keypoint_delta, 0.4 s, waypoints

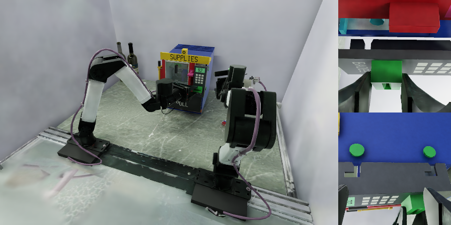R 225 373 782, 11 18 98, 17 97 -19, 70. L 122 435 819, 63 1 77, 1 -100 0, 26. Camera 627, 0 58 82, 100 0 0

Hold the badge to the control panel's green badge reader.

L498500504499526501499474501
